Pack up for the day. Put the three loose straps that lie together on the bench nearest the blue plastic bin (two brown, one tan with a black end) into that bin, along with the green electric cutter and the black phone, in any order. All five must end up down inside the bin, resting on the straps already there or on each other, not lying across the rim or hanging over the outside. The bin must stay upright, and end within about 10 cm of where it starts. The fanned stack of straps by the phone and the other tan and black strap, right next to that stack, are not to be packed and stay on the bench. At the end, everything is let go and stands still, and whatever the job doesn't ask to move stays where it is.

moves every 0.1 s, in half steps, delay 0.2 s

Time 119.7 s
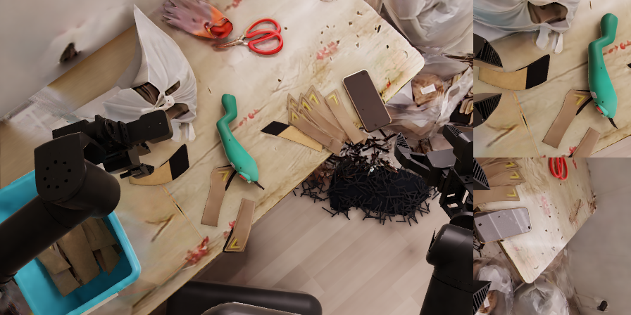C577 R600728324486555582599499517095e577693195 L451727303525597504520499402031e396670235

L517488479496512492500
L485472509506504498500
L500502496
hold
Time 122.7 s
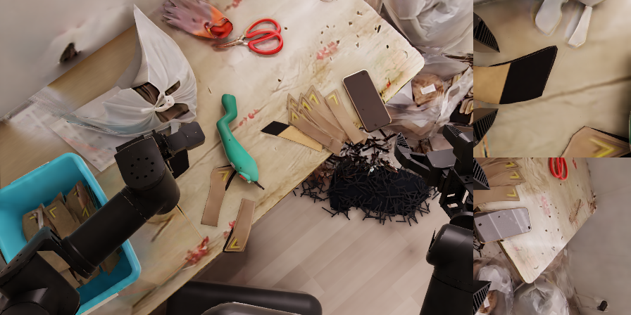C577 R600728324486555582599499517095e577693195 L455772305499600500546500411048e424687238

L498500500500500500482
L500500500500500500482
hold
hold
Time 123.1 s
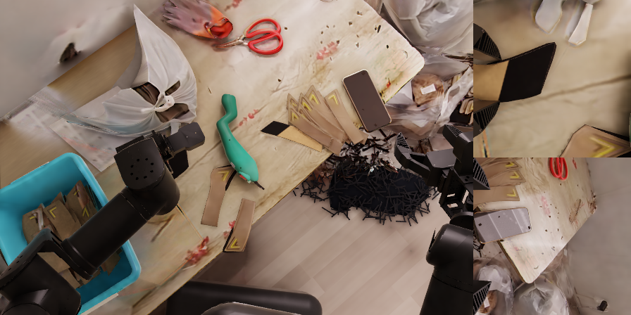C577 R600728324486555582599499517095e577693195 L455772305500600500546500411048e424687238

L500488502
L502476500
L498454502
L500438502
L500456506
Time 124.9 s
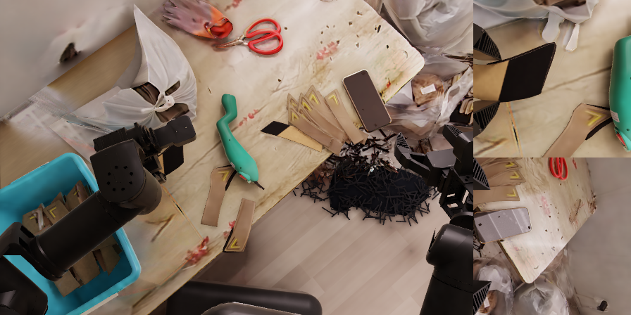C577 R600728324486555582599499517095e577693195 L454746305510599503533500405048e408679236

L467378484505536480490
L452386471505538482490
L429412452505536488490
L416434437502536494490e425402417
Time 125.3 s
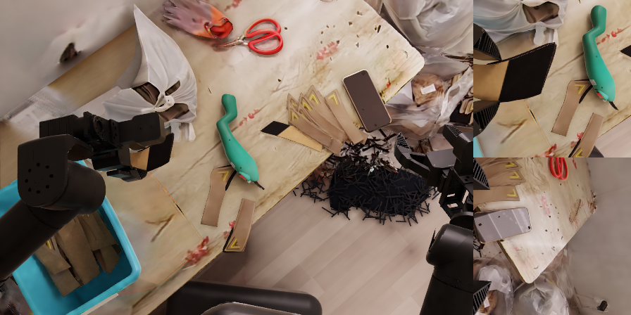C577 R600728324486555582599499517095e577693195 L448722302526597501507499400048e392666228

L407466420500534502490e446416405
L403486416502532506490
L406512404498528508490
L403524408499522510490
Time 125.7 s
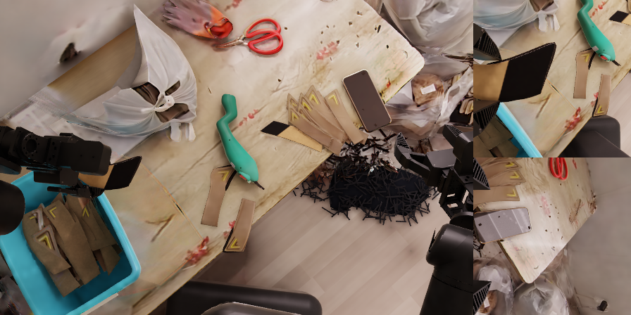C577 R600728324486555582599499517095e577693195 L432712287527596496480502402048e382653211

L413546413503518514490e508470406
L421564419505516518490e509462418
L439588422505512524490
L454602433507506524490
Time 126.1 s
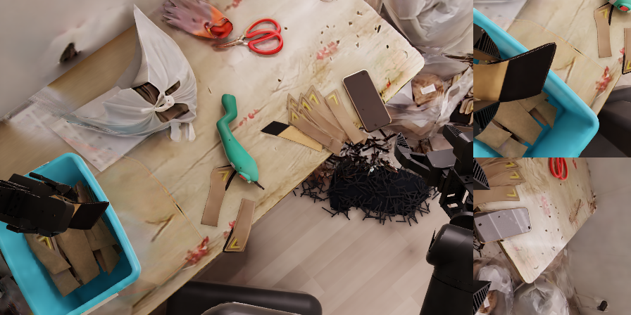C577 R600728324486555582599499517095e577693195 L416719273519598496466502406048e384651193

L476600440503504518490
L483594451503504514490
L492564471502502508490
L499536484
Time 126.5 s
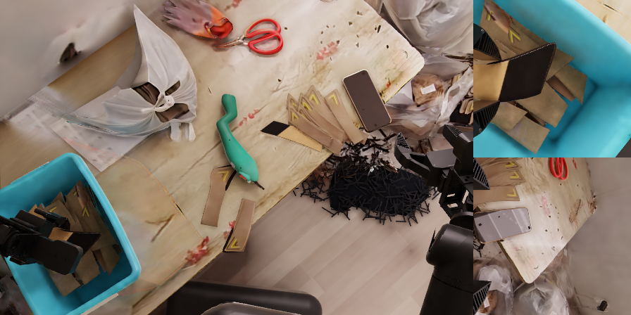C577 R600728324486555582599499517095e577693195 L407738262502600501461502408048e387648183

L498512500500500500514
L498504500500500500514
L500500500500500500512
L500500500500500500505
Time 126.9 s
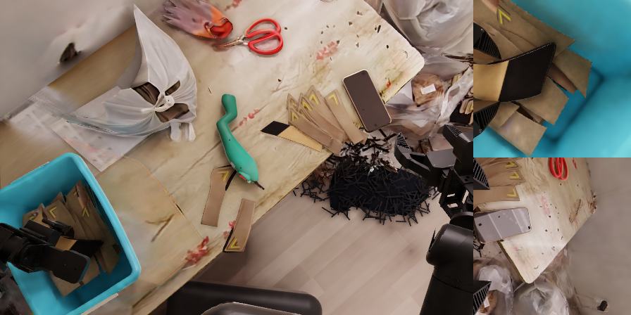C577 R600728324486555582599499517095e577693195 L407744259500600501461501408056e387649182

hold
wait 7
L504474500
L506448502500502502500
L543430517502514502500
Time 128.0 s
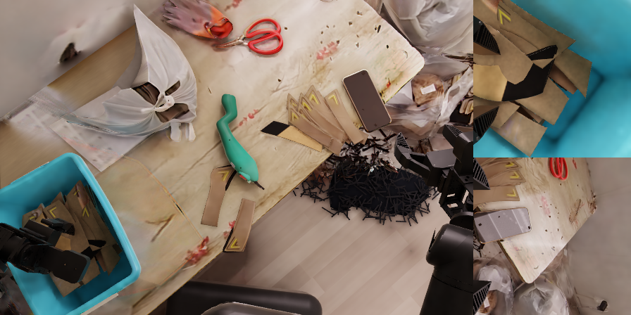C577 R600728324486555582599499517095e577693195 L407743259500600500461500408061e387649183

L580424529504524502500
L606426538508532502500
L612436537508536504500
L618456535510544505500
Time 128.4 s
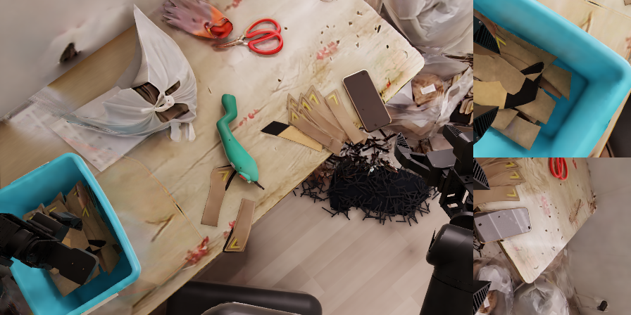C577 R600728324486555582599499517095e577693195 L417730263498600501451500413061e386648186

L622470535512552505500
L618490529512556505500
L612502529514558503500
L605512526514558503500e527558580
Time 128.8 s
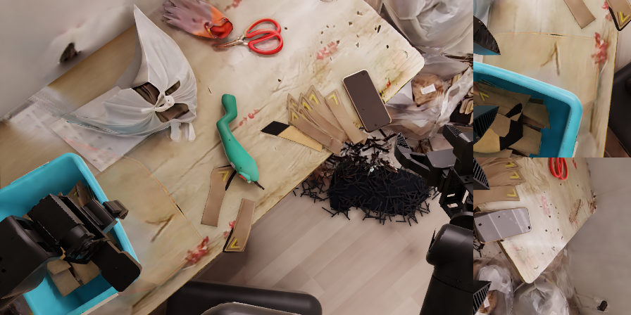C577 R600728324486555582599499517095e577693195 L443723271496599511423504437061e381650207

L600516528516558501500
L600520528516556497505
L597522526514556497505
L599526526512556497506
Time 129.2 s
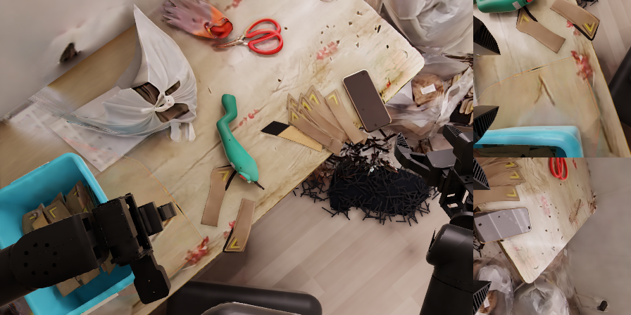C577 R600728324486555582599499517095e577693195 L464726275502598522404508475062e387661224

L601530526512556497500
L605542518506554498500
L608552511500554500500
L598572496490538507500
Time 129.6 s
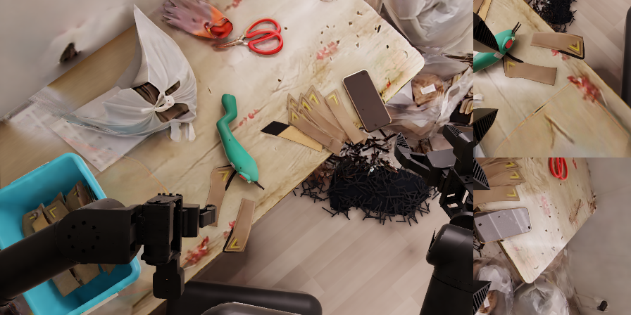C577 R600728324486555582599499517095e577693195 L482732279513596526401510511067e398672232

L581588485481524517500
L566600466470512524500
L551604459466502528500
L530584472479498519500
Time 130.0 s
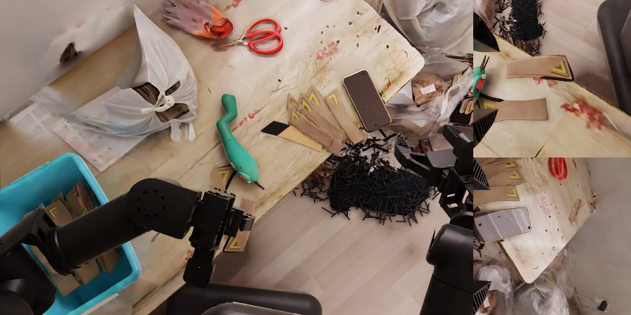C577 R600728324486555582599499517095e577693195 L502750276508599510406504534067e420683244

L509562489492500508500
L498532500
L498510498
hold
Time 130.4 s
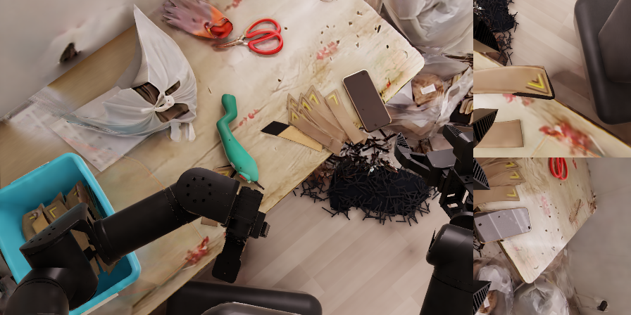C577 R600728324486555582599499517095e577693195 L506763272500600500406500534067e432686248

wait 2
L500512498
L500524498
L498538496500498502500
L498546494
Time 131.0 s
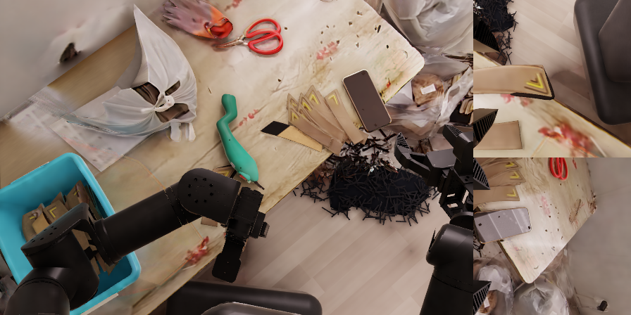C577 R600728324486555582599499517095e577693195 L506765273501600501406500534067e433686247

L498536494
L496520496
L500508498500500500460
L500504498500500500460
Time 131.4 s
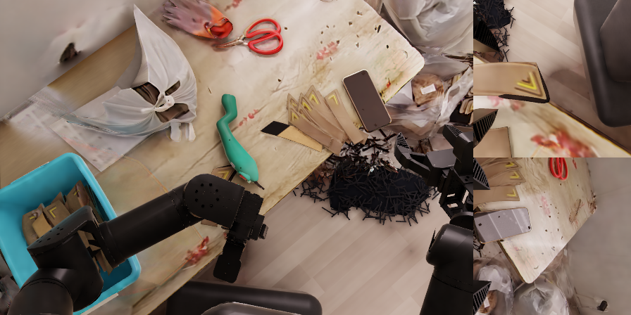C577 R600728324486555582599499517095e577693195 L505771272500600501406500533067e434687247

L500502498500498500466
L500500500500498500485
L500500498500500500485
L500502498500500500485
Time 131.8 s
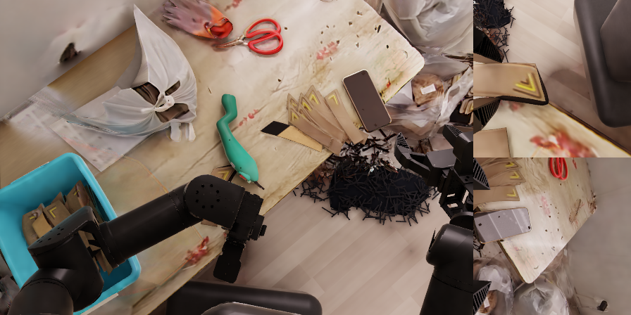C577 R600728324486555582599499517095e577693195 L506772272500600501406500533042e434687247

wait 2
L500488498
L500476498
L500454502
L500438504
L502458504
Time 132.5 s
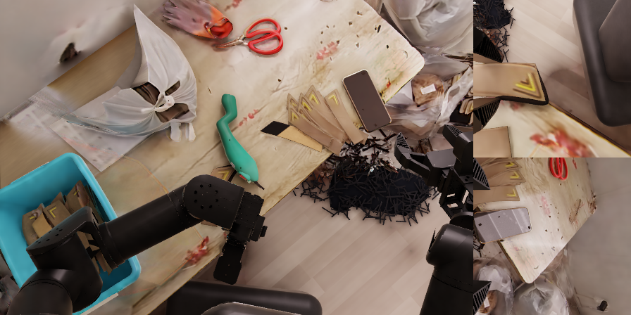C577 R600728324486555582599499517095e577693195 L505768271499600501406499533042e433687247

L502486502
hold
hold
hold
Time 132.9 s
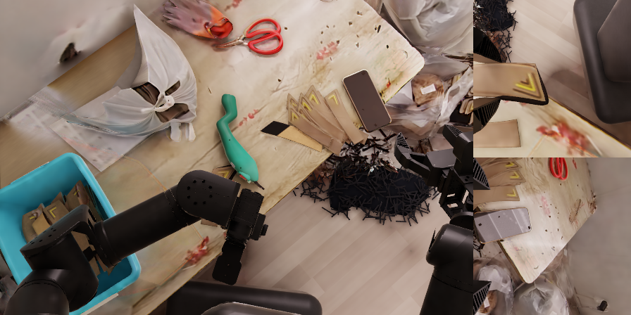C577 R600728324486555582599499517095e577693195 L506762272500600501406500533042e431686247

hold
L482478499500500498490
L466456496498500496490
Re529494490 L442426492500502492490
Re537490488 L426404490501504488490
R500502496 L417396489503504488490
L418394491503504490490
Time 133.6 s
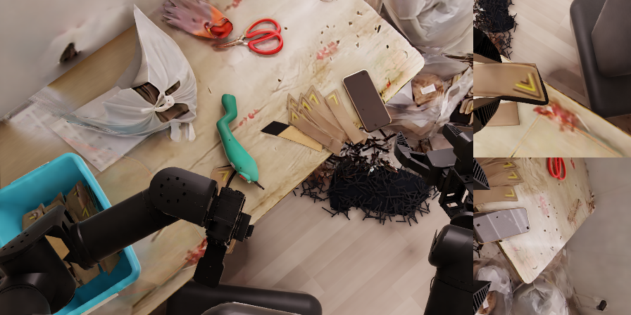C577 R600728324486555582599500517095e579693195 L497751270504600500406504534042e420683245

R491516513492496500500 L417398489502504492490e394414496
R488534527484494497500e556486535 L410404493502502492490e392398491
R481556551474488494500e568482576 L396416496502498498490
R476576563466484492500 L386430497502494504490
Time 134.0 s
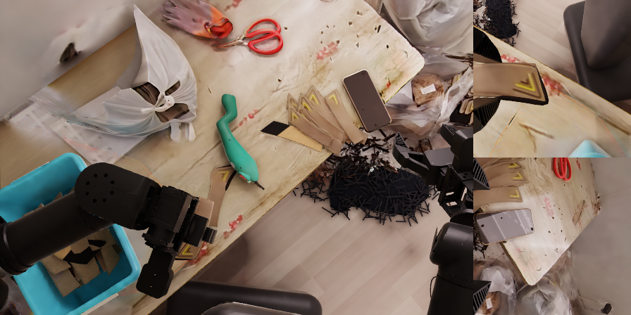C577 R598731326485560579598500519095e583691200 L477728267512599499407511535042e396665241

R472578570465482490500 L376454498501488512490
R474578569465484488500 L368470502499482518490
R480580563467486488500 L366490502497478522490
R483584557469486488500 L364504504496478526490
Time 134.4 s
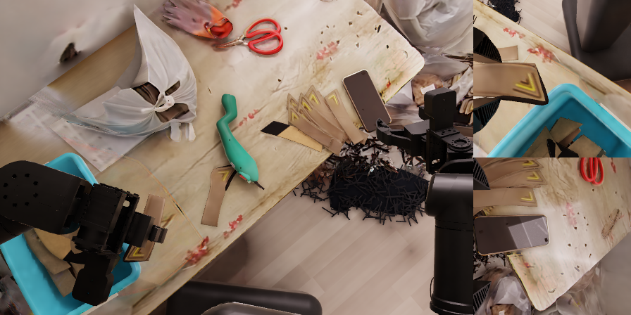C577 R592747339481578560595500531095e590686222 L452717267505600500404505527042e381641235

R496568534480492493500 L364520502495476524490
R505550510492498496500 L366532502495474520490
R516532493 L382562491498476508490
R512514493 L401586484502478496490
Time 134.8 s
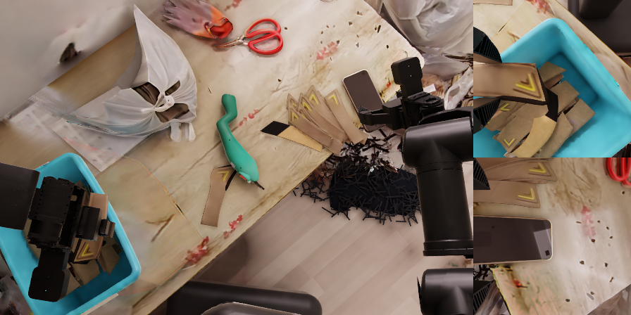C577 R588760348481586547592500538095e588680240 L426720268491600497401491511042e376620231

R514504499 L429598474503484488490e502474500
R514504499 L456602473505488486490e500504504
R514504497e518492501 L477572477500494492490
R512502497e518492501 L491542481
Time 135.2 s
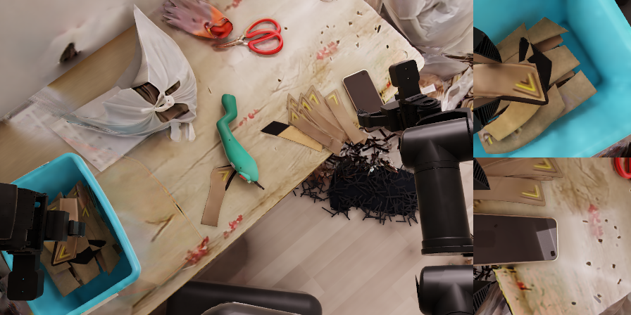C577 R588761347481586547592500538095e588679241 L412739266499600501400499499042e376613230

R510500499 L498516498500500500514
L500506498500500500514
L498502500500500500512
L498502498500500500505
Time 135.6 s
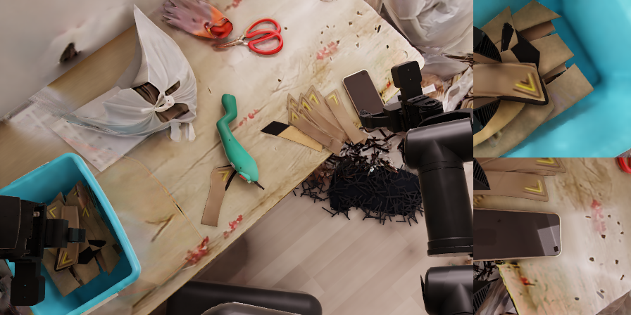C577 R590762347482587546593499538095e590678241 L411744264500600500400500498047e375616230

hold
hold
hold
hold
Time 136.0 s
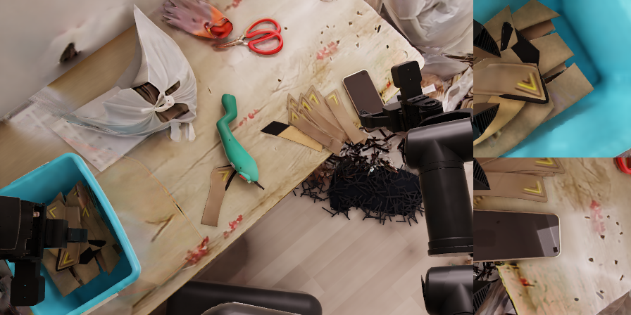C577 R590762347482587547593499537095e590678241 L410744264500600500400500498055e375616230

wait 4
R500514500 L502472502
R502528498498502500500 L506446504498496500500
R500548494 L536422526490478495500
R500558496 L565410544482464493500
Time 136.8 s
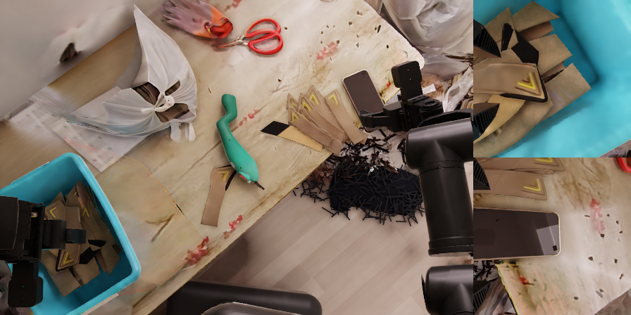C577 R590764347482587547593499537095e589678242 L411739264500600499400500496055e376614230

R500546494 L586418569485460489500
R500526494 L596432574485458487500
R498508500500500502463 L604454576487460485508
R498504500500500502463 L609472583491464483508
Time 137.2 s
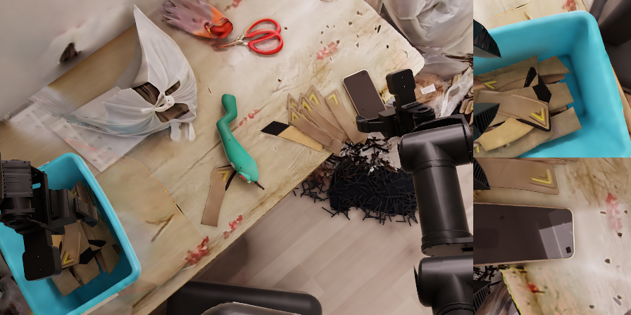C577 R591772347482587546593499536095e587677245 L426723273507599485406502467055e377621231

R498504498500500500467 L613488583491468483514
R496502498500500500481 L615496585493470484510e562656532
R496490498500500500485 L615502583495472484514e572628542
R496478500500500500485e521500489 L613506581495472484510
